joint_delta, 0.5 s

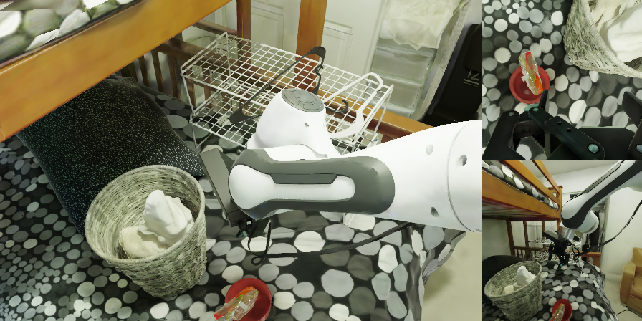R joints 11 2 17 -125 19 142 89, 524 306 314, 14 31 -94, 95 21 21, 89. Camera 3 396 1000, 70 -15 -70, -21 -98 0

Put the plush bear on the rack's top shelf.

R556592502607405515736500
